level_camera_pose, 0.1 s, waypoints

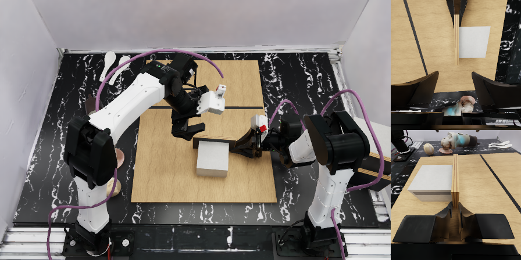R 130 920 488, -99 12 9, 9 0 100, 13. L -11 806 504, 51 86 -4, -8 0 -100, 90. Camera 953, 0 86 51, 100 0 0
R533730372401512509509500600013 L497702376551586496492500400090

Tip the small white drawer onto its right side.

R533730372401513509509501600000 L501707375551586495493499400050
